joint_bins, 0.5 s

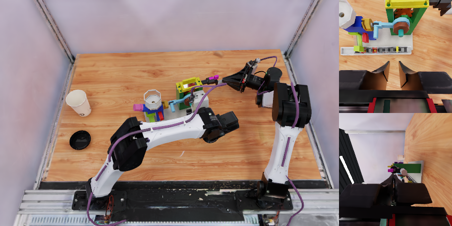R joints -9 131 69 64 -72 93, 473 -201 138, 44 90 0, -1 1 -100, 0. L joints -68 124 107 -65 -52 -80, 272 -61 123, 76 23 -61, 28 -96 -1, 27. Camera -179 3 955, 51 4 -86, 1 -100 -4

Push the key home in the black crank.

128 129 128 129 127 129 0 128 128 128 128 128 128 84
